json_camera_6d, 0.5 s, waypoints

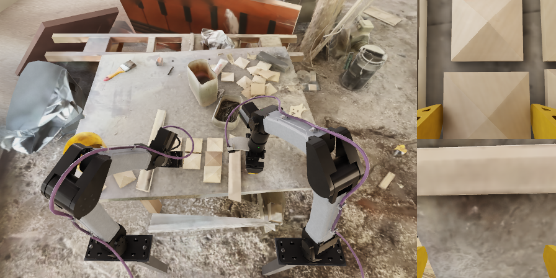R 162 71 876, -4 57 82, 8 -82 57, 93. L -158 76 935, 5 8 100, 100 5 -6, 68. Camera 843, -2 -56 -83
{"right": {"position": [0.162, 0.071, 0.876], "rotation": [-0.996, -0.088, 0.010, 0.078, -0.819, 0.568], "gripper": 0.093}, "left": {"position": [-0.158, 0.076, 0.935], "rotation": [0.051, -0.996, 0.073, 0.997, 0.047, -0.058], "gripper": 0.068}}

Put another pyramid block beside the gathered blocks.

{"right": {"position": [0.162, 0.071, 0.876], "rotation": [-0.996, -0.088, 0.011, 0.078, -0.819, 0.568], "gripper": 0.093}, "left": {"position": [-0.157, 0.079, 0.947], "rotation": [0.051, -0.996, 0.076, 0.997, 0.047, -0.057], "gripper": 0.055}}
